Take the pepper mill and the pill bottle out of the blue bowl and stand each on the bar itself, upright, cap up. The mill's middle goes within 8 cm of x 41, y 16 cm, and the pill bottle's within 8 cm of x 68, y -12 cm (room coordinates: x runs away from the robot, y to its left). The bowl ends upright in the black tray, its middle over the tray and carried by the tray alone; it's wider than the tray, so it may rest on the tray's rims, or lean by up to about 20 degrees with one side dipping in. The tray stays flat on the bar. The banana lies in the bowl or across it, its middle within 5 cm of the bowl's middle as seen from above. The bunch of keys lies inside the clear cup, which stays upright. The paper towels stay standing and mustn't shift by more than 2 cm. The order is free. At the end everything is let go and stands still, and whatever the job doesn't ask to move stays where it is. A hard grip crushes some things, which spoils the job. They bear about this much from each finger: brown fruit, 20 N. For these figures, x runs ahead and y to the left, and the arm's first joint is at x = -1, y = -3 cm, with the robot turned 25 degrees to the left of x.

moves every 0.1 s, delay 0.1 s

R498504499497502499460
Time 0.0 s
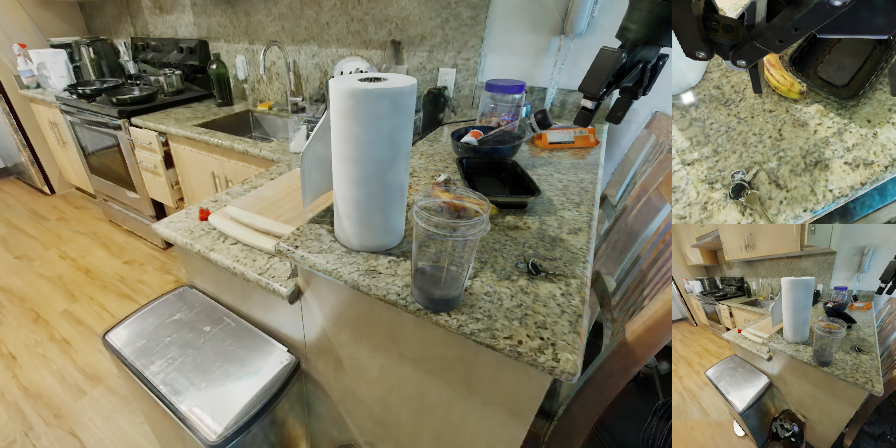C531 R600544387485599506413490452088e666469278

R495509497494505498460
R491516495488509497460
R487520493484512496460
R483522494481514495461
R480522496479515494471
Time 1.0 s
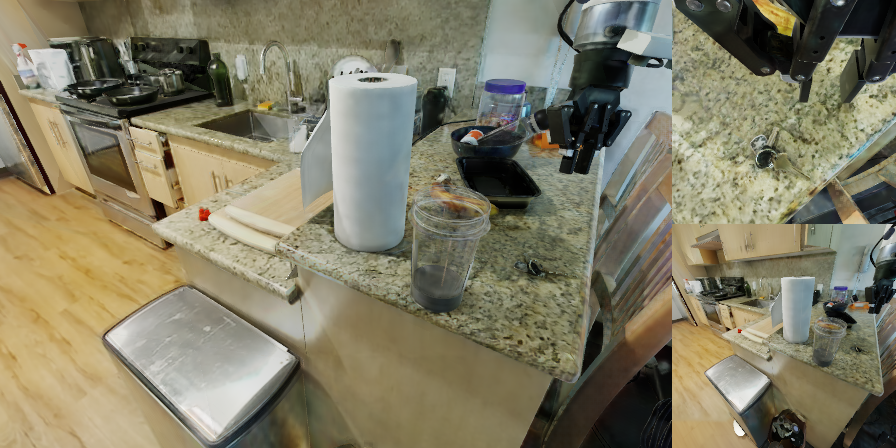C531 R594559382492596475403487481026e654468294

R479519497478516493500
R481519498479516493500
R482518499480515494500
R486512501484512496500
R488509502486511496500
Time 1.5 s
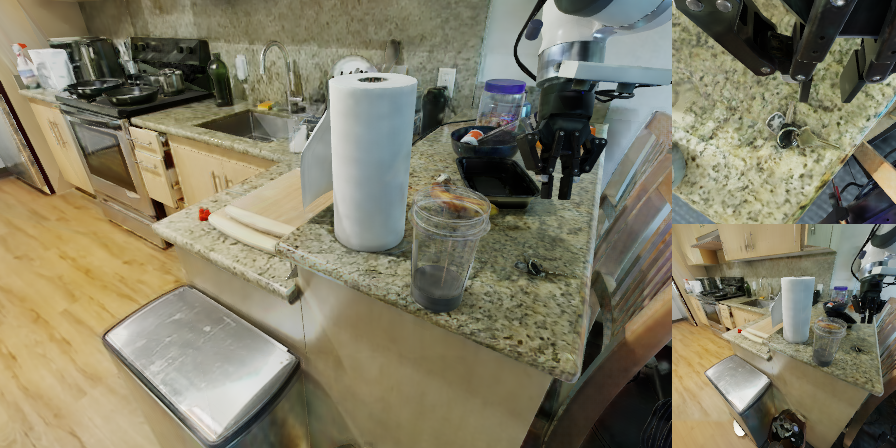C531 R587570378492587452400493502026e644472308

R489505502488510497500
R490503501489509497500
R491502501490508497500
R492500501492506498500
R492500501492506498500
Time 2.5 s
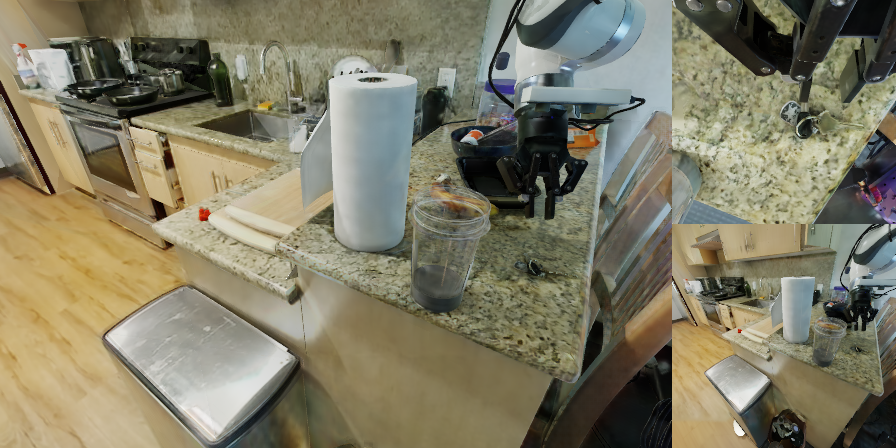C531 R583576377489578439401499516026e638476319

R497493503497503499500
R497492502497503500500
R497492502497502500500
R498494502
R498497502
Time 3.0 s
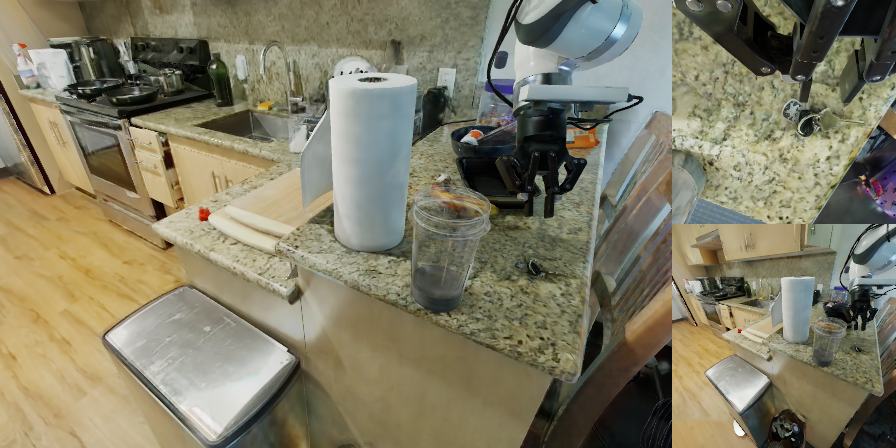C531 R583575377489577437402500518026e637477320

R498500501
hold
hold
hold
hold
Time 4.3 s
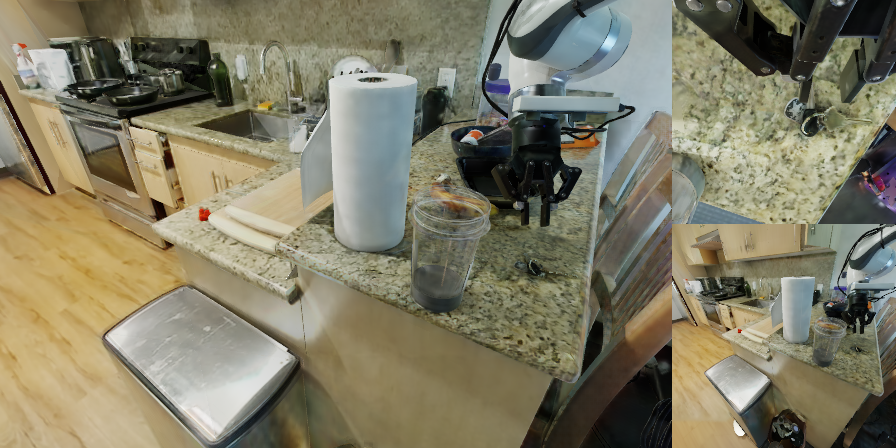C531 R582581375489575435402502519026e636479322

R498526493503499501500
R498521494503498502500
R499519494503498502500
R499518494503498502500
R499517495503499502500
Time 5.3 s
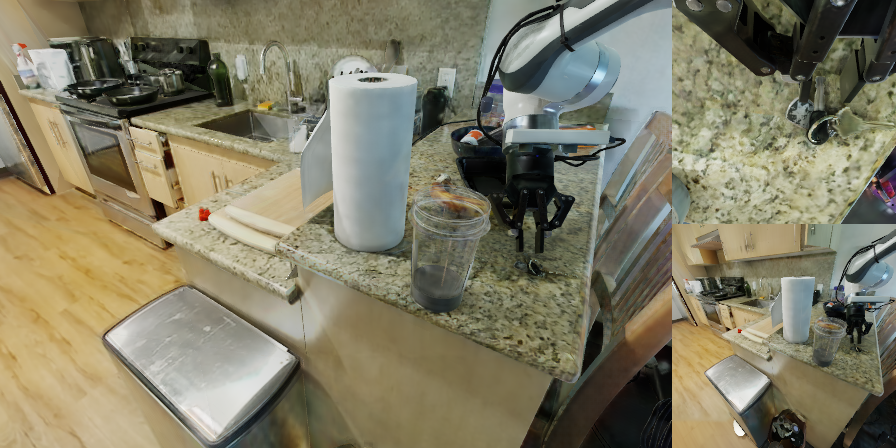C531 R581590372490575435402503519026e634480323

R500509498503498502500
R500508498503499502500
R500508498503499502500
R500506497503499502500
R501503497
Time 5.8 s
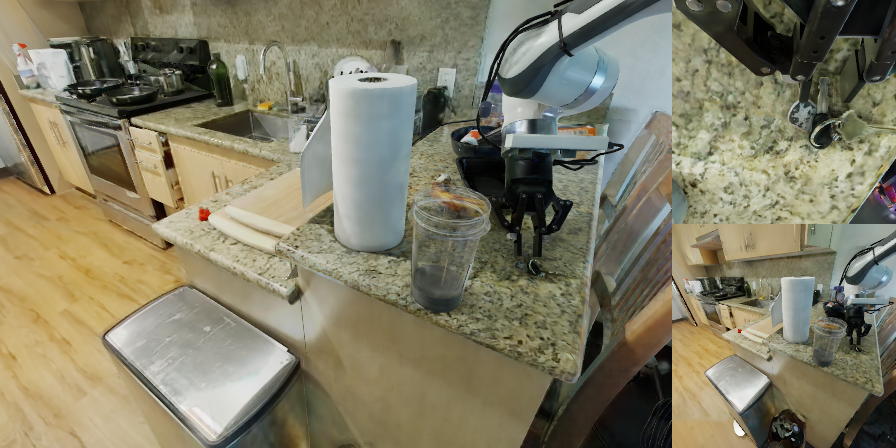C531 R580593372489576436402501518026e634480323

R500500500500500500500
hold
hold
hold
R500500500500500500474
R500500500500500500474
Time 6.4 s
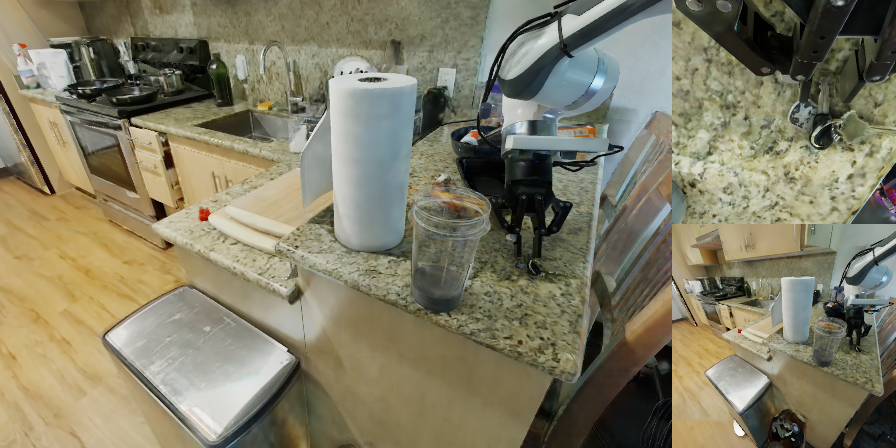C531 R580592372489576436402501518023e634480323

R500500500500500500477
R501500500500500500487
R501500500500500500493
R501500500500500500493
R501500500500500500493
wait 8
R501487500
R501473500
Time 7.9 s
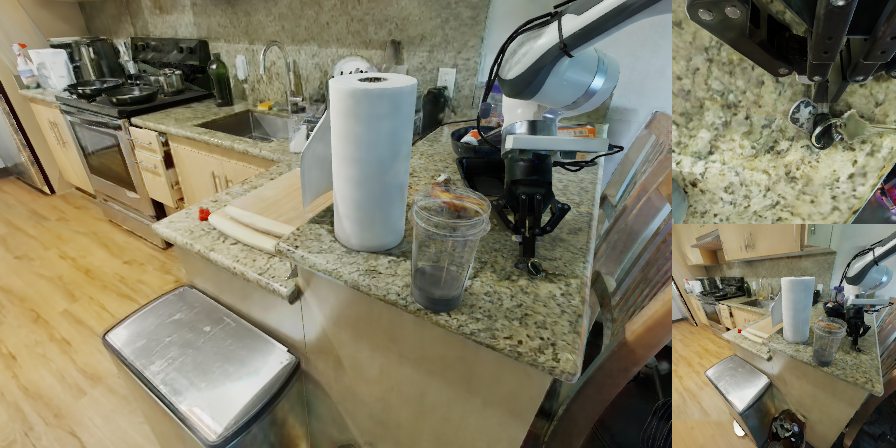C531 R580592372489576436402501518007e635479322

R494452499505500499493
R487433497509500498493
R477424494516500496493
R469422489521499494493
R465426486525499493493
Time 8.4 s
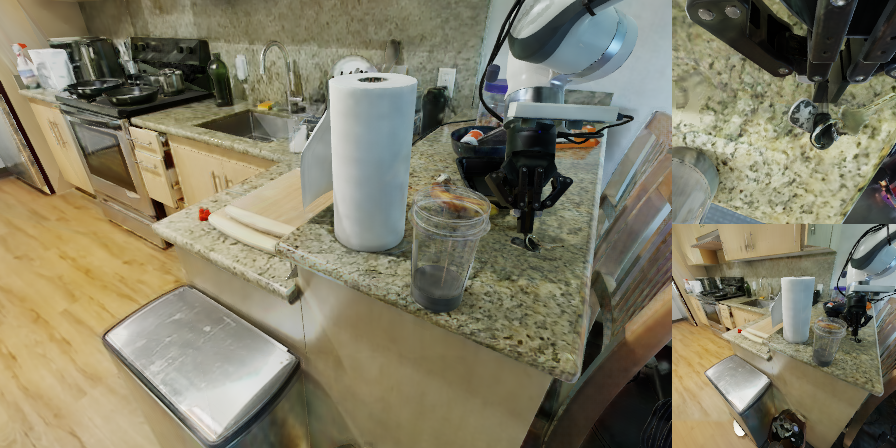C531 R574575372489583445402498518001e639475314

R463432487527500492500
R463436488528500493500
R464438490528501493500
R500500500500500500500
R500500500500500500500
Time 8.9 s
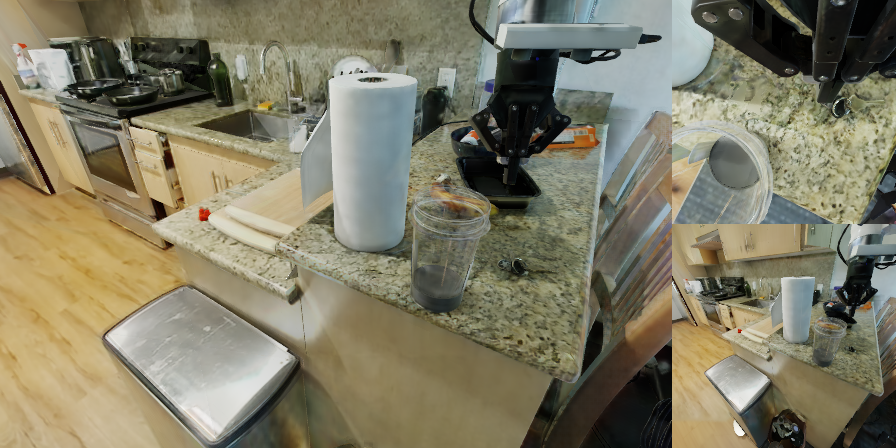C531 R560552366495596472401499515001e644470300

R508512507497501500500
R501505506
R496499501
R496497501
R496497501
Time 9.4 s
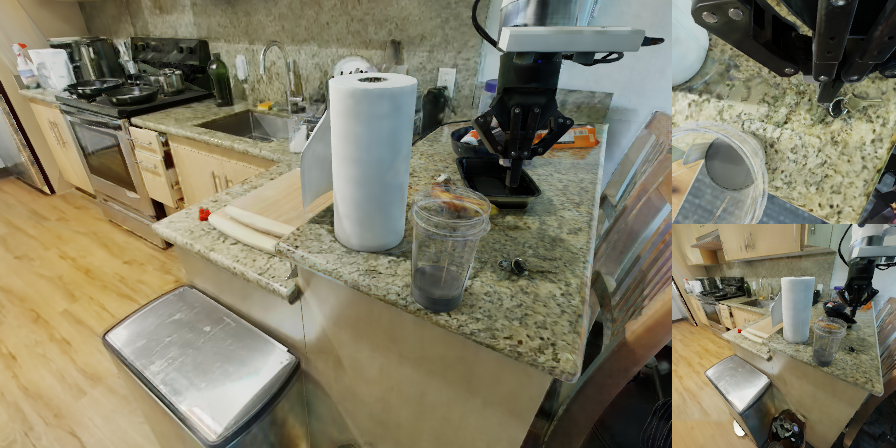C531 R563556367495595469401500516001e645470300

R499506504496498501526
R503515507492497501526
R508527512486495501523
R513537517482494501514
R512533517482494501505
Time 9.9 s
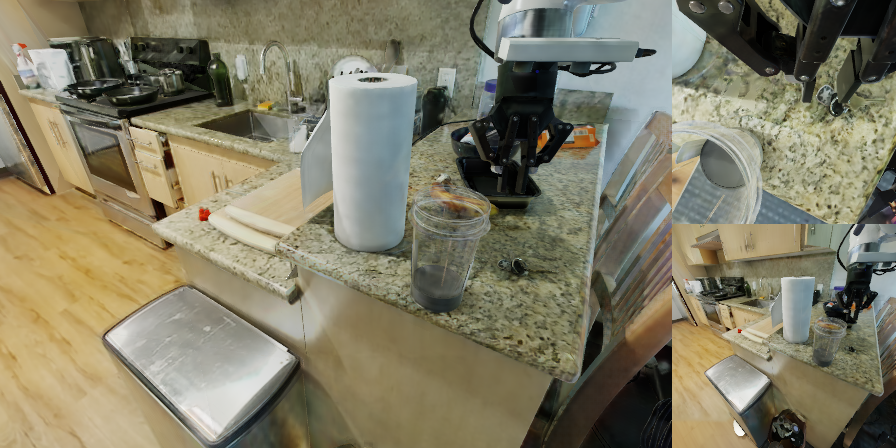C531 R565562369495592462401499513026e642471304

R510531518483495501500
R506525515484495501500
R505519513486495501500
R504515511487496500500
R503510509489496500500
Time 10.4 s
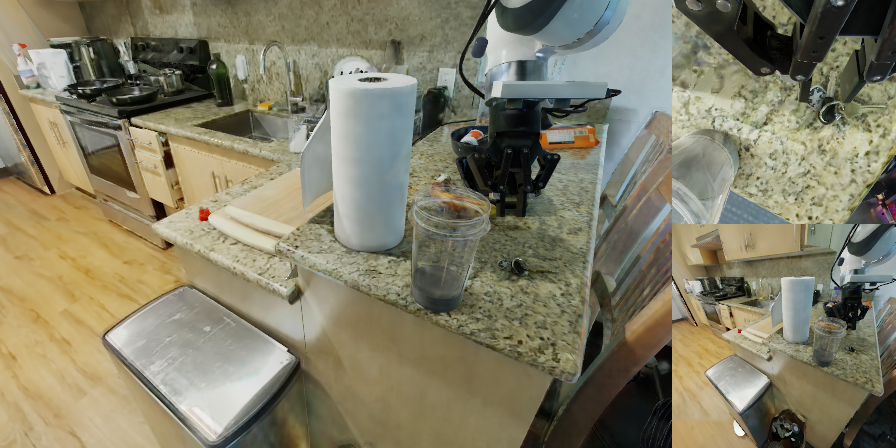C531 R569574373496584447400500507027e635476315

R502507508491497500500
R501504507492498500500
R502503507493498501500
R502503506493498501500
R503503506493498500500
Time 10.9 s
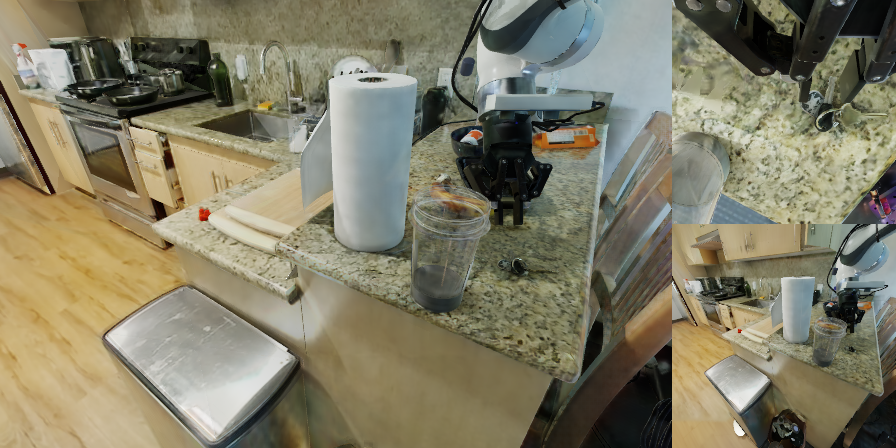C531 R570578375497581441400500505027e632479321

R503503506493498500500
R502501505494499500500
R501499505495499500500
R500497503496499500500
R500495503496499500500
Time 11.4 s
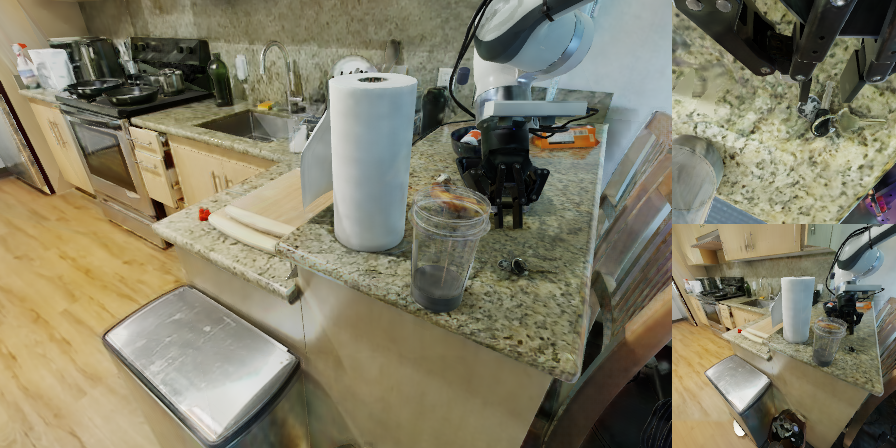C531 R571580376498578438400500503027e631481324

R500495502496500500500
R500495502497500500500
R500496502
R500498502
hold
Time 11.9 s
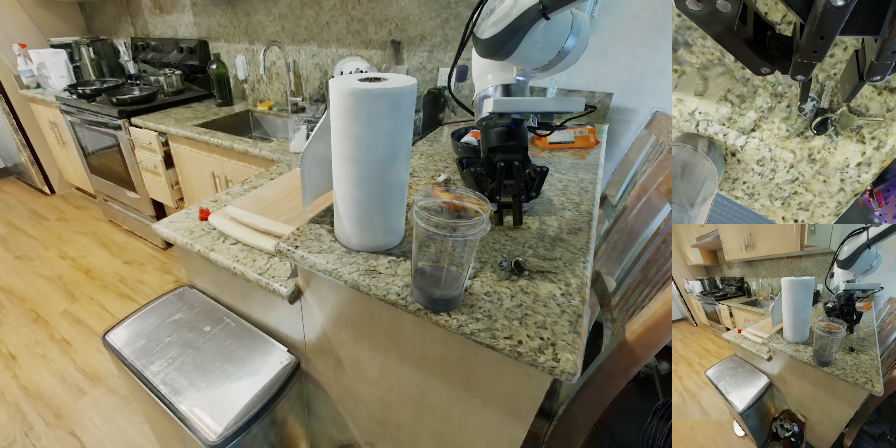C531 R571579377498577436400500503027e630482325

hold
hold
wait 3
R503506496500503500500
R505513494500506500500
R508521491500509500500
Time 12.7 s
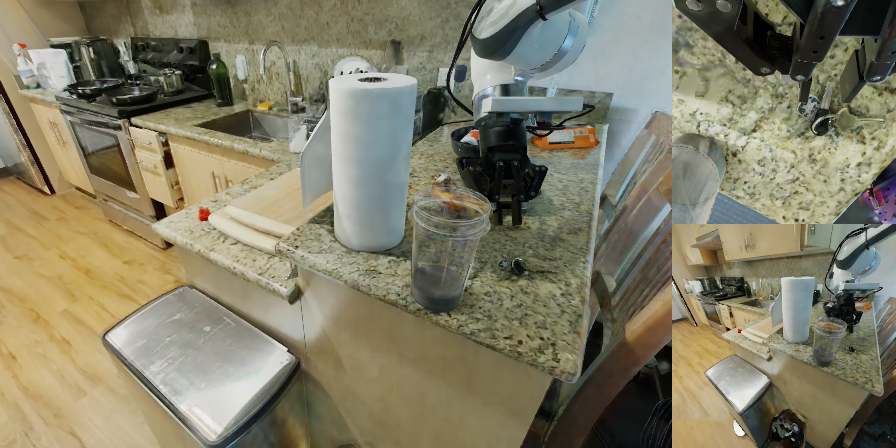C531 R571579376497576435400500504027e630483326

R509526489501511500500
R508525488502511500500
R507519488502510499500
R505514489503508499500
R503510490503506499500
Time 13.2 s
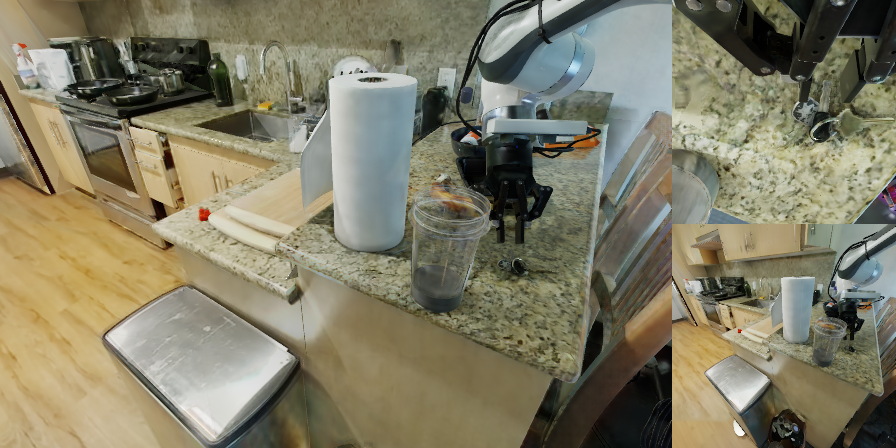C531 R573588375491575434401500512027e631482326

R502509490503505499500
R502509491503504499500
R501507492503503499500
R501507492503503499500
R500508492503503499500
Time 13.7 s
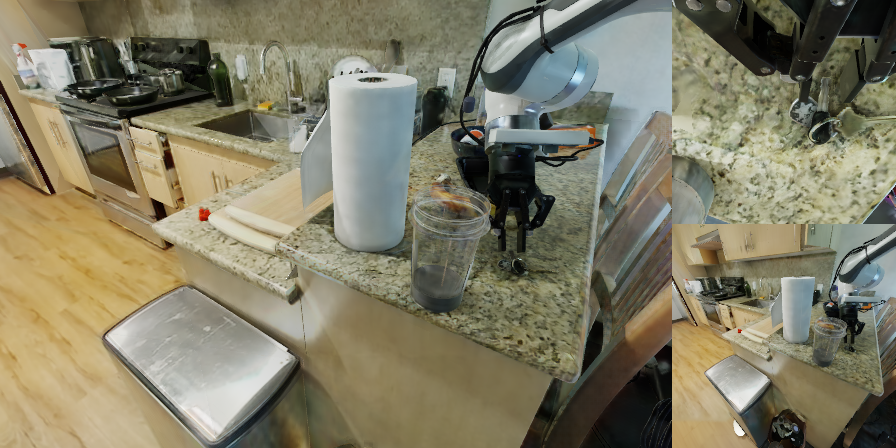C531 R574591373490575434401500514027e631482325

R500507492503503499500
R499505493503502499500
R499503493503502500500
R499503494503502500500
R499503495504502500500
R500502495504502499500
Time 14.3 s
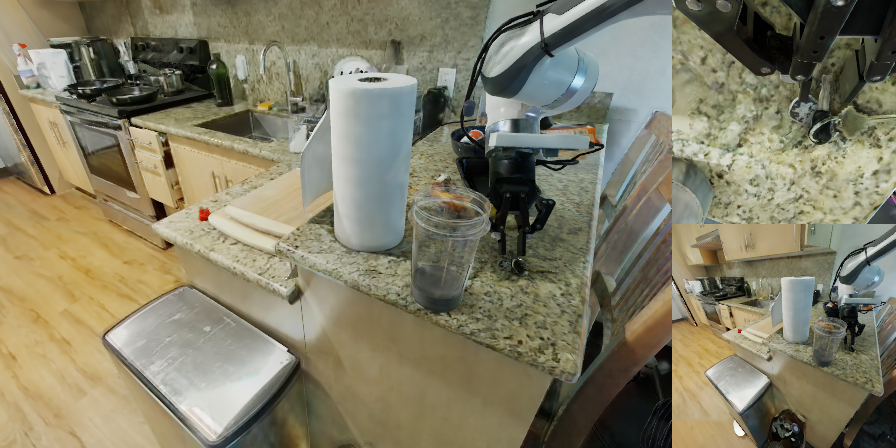C531 R574592373490575435401500515027e631482325

R500501494503502499500
R501499494
R501499496
hold
hold
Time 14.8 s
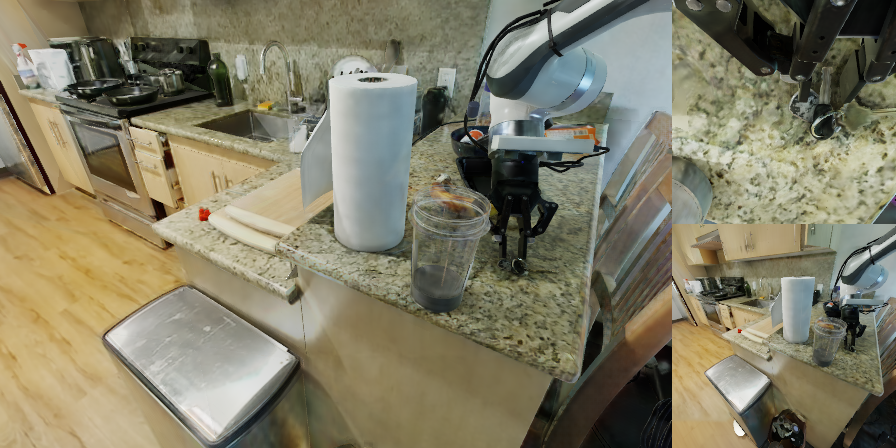C531 R574592371489577437401499517027e632480323

R500501502
R500501502
R500501502
R500501502
R500501502
R500501502
R500501502
R500501502
R500501502
R500501502
R500501502
R500501502
R500501502
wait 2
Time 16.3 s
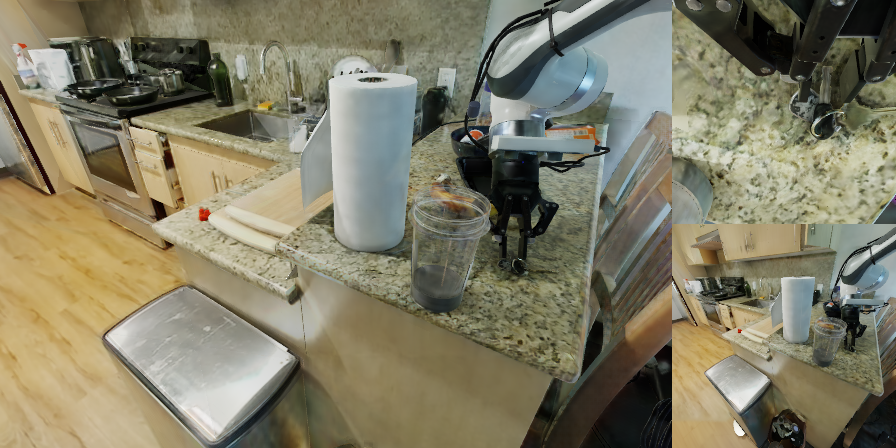C531 R574592371489577437402500517027e632480323

hold
hold
hold
hold
R501499499499499500474
R501499499499499500474
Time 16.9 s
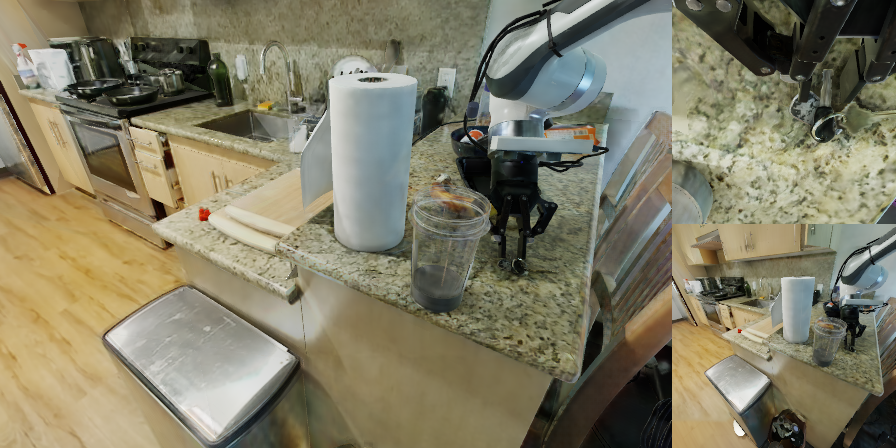C531 R574592372489577437401500517024e632480323

R501499499499499500477
R500499499499500500487
R500499499500500500493
R500499500500500501493
R500499500500500501493
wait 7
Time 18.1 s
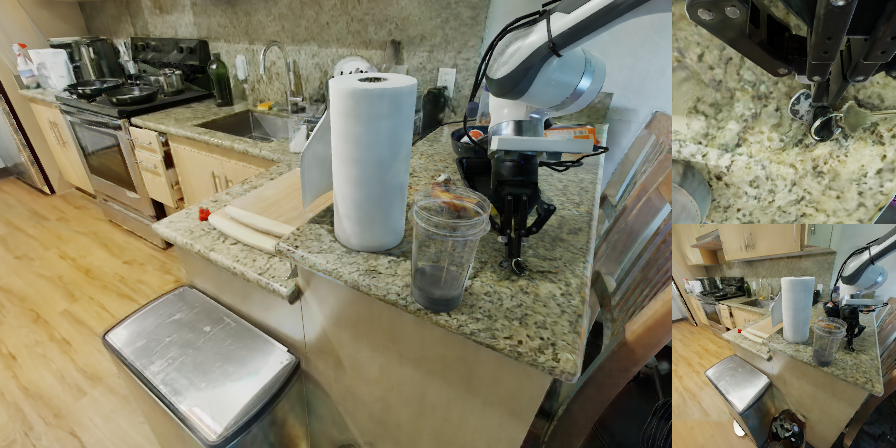C531 R574592372489577437401500517008e632481323

hold
hold
R500486499
R500473499
R495452498505500500493
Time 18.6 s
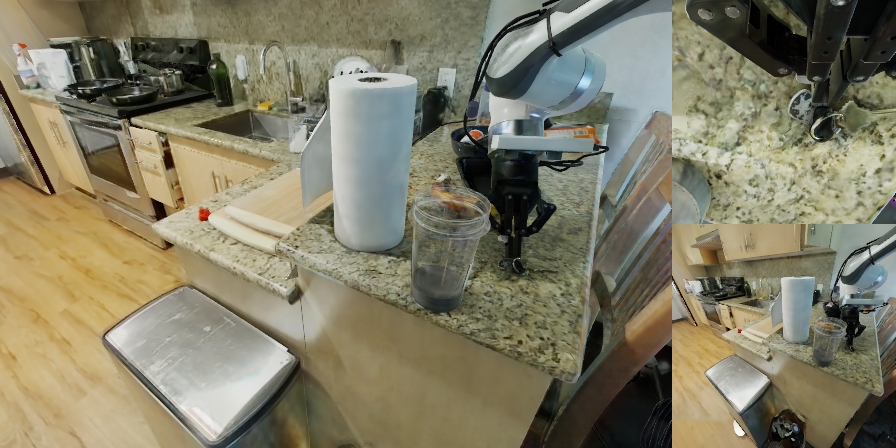C531 R574591372490576436401500516008e633479321

R491437497510500499493
R485432494518499498493
R482434491523499496493
R480439488527499496493
R479446489529499496493
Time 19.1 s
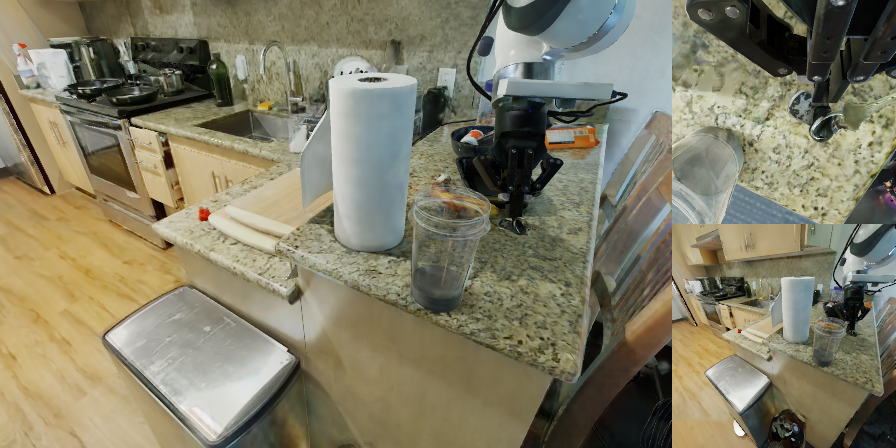C531 R568567371491586450401497512008e639474311

R480451490529500497493
R481454491529500497493
R480457491529500498493
R479459492530500498493
R477464490530500498493
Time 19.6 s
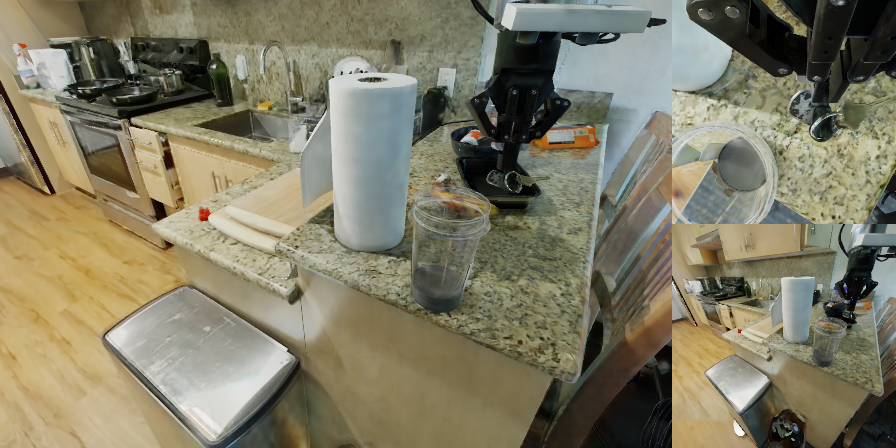C531 R559546368496598482400497507008e646469296

R475467489530499499493
R474472488529499499493
R473475488529499500493
R474480488529499500493
R474484488529498500493
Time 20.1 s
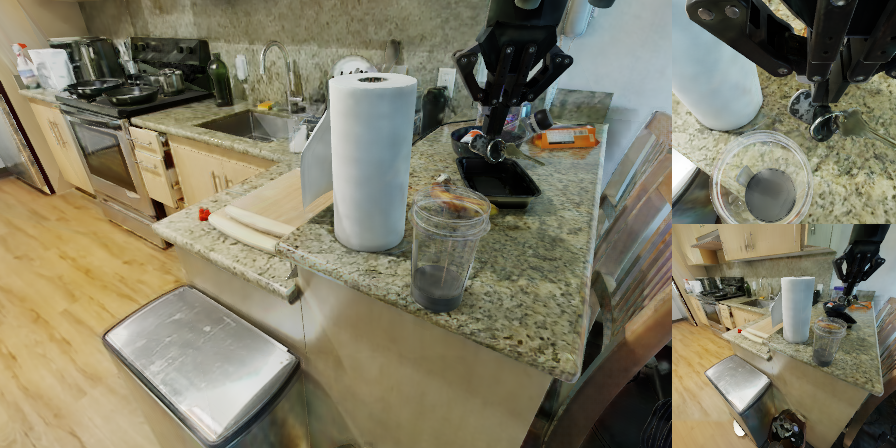C531 R549533364499599517400498503008e651468287

R482491491521499500493
R483496490521498501493
R484498492521498501493
R486500494519498501493
R486502491517498501493
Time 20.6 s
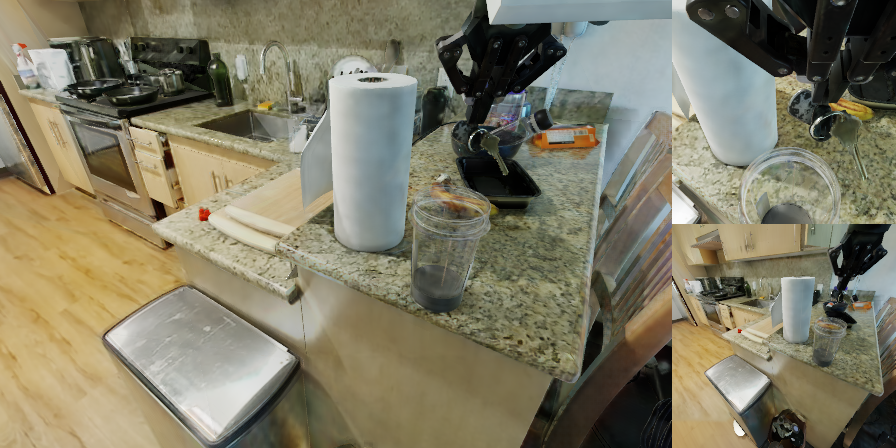C531 R542530361500591541400500501008e652468283

R488503491516498502493
R489504492515498502493
R490504492514498502493
R492504493511498502493
R492503493511498502493
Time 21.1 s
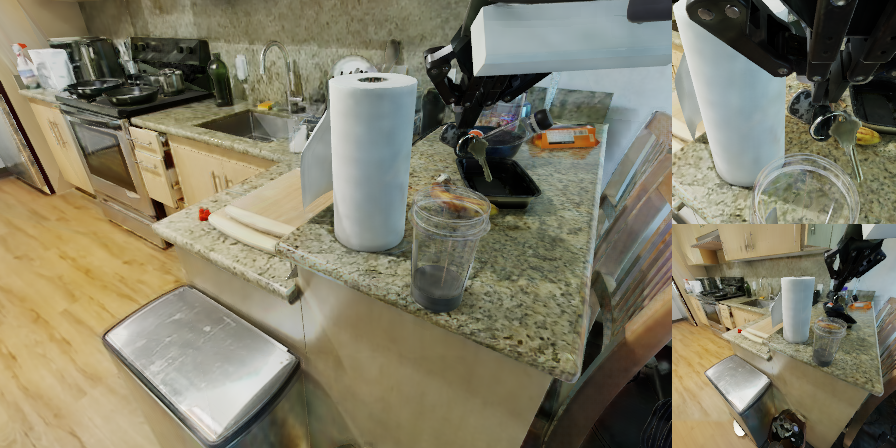C531 R539530358501584555400501500007e651468281

R492503493511497502493
R491503493511497502493
R493504493508497502493
R495503495506498502493
R496503497504498502493
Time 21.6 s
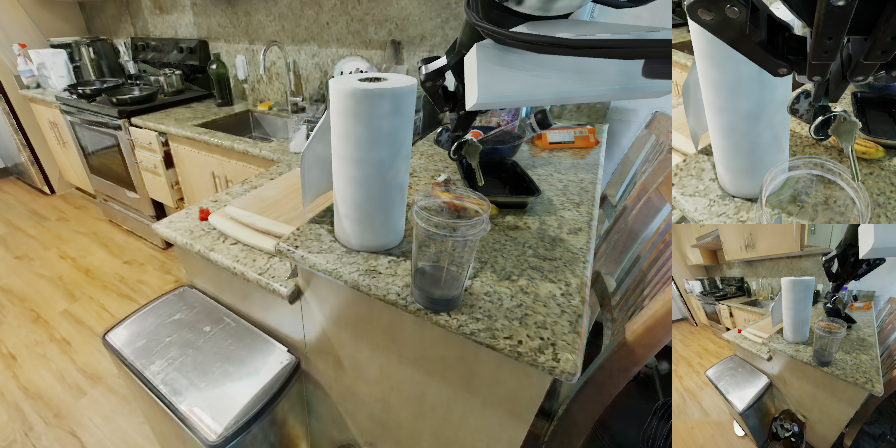C531 R537531357501579562400502499007e651468280

R496502498503498502493
R496502497503498502493
R496502497503498503493
R498502497502498502493
R500502498
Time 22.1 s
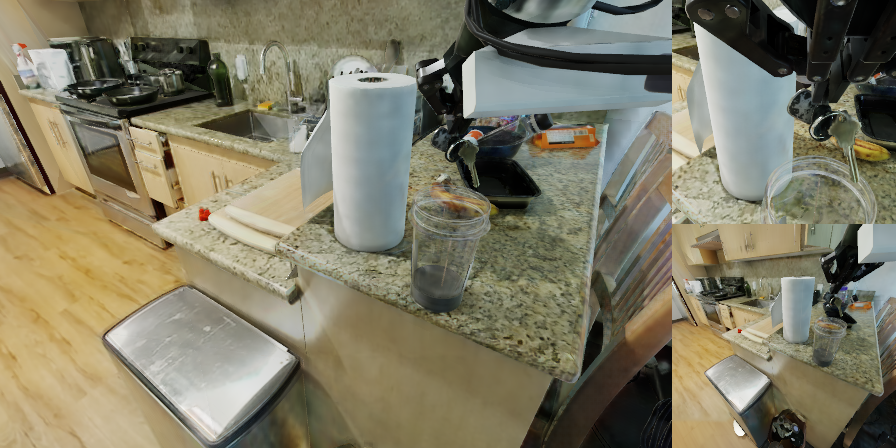C531 R536531356499577563400500497007e651468280

hold
hold
R500499502
hold
hold
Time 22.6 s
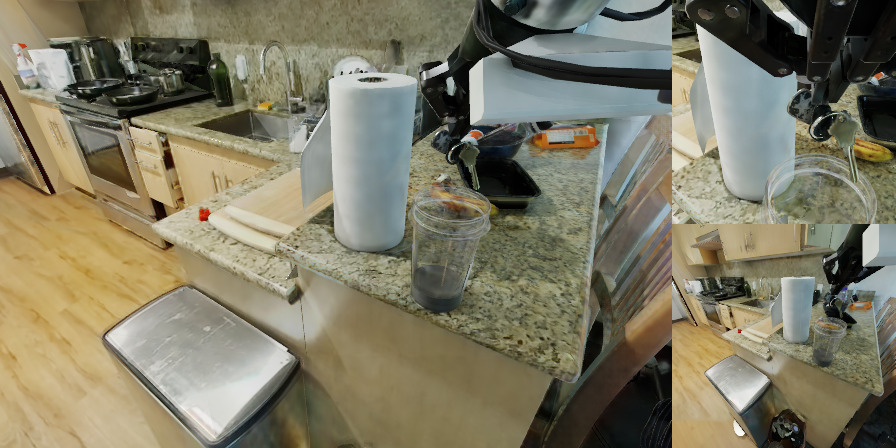C531 R536531356498577564400500497007e652468279

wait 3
R499511502
R500522504
R500533504
R500540504
R499542502
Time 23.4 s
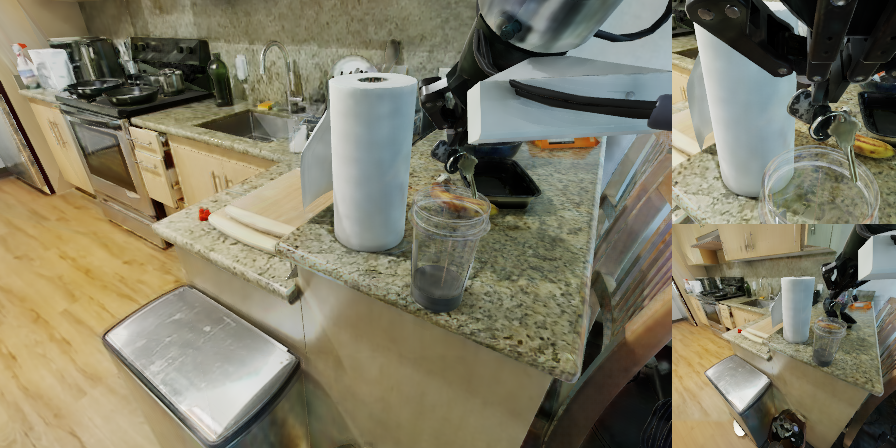C531 R537538357498577564400500496007e652468279

R498541502
R498529501
R498524501
R498521501
R498516501
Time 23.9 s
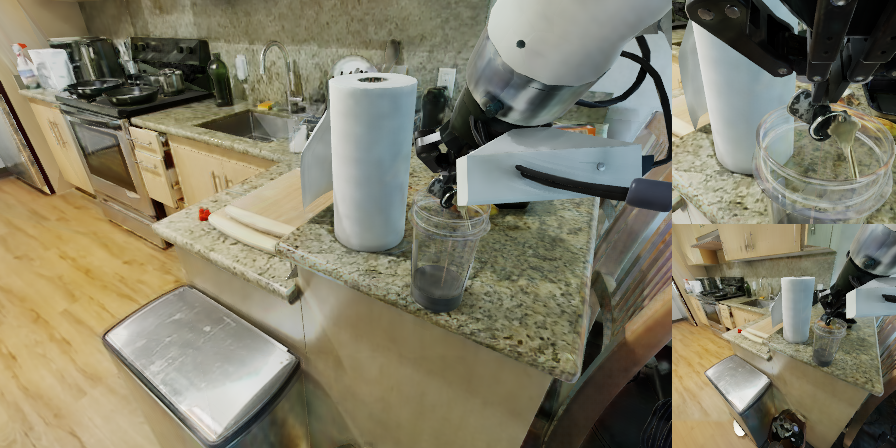C531 R537549358498577564400500496007e649468281

R498517502
R498517502
R498517502
R498513501
R498512501
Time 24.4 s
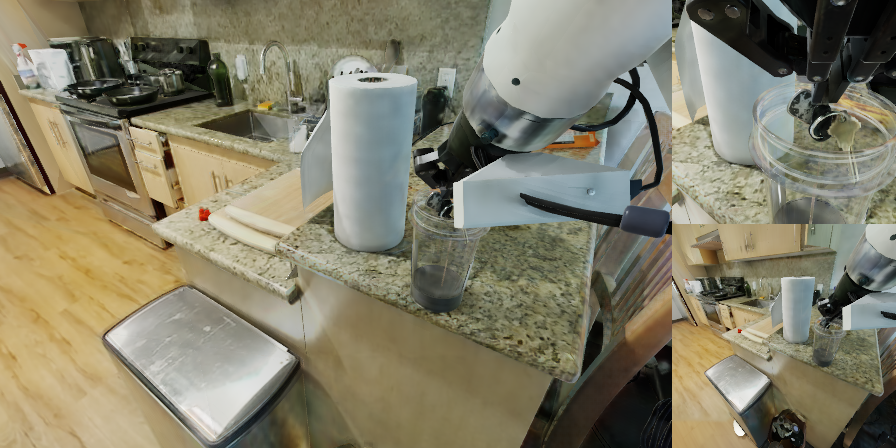C531 R537554358498577564400500496007e648468282

R498511501
R498512501
R498513502
R498513502
R498510501
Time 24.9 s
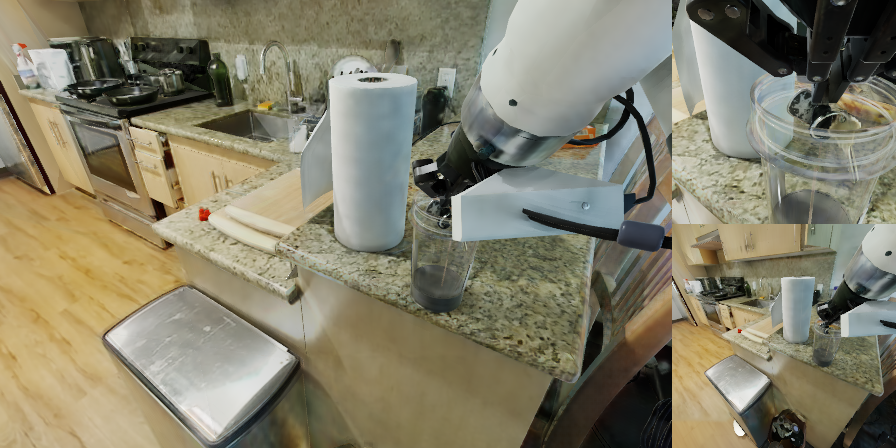C531 R537557358498577564400500496007e647468283

R498507501
R497505501
R497504501
R497504500
R498503500
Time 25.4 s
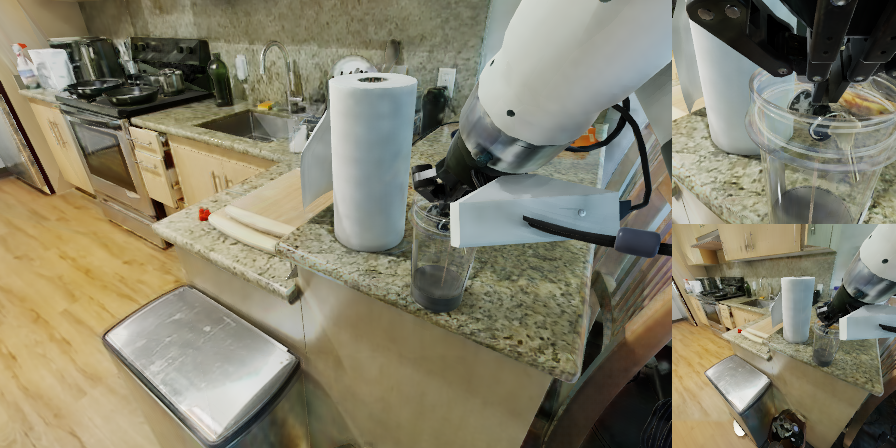C531 R537558358498577564400500497007e647468283

R498502500
hold
hold
hold
R499499501
R499499501
R499499501
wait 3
R500500500500500500514
